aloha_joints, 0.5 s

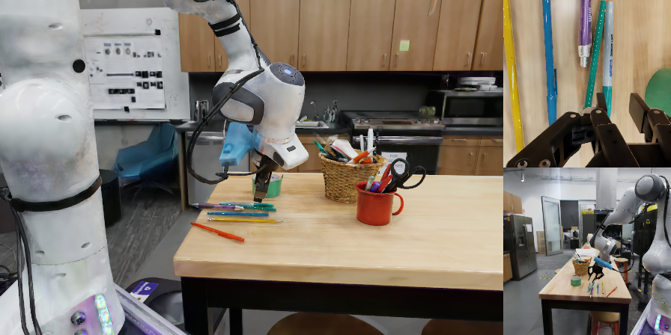R joints -27 -1 18 -150 64 149 -8, 454 -19 41, 27 42 -87, 78 44 45, 27. Camera -199 -513 337, 76 60 -27, 62 -79 -1
[-0.479, -0.020, 0.321, -2.623, 1.119, 2.596, -0.144, 0.31]

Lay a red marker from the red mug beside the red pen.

[-0.461, -0.006, 0.323, -2.609, 1.180, 2.615, -0.194, 0.31]
